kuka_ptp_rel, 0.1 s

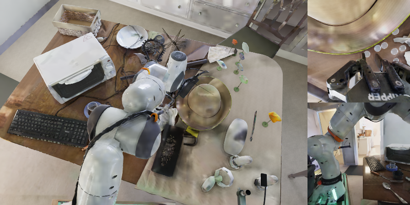R joints -19 47 -5 -85 5 132 -80, 657 -286 26, 0 0 -100, -79 62 0, 30. Camera 82 -193 1038, 46 1 -89, 3 -100 0

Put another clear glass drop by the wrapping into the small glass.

PTP_REL {A1 0.09, A2 0.16, A3 -0.07, A4 0.17, A5 -0.07, A6 -0.13, A7 0.09}
GRIP(29.6)
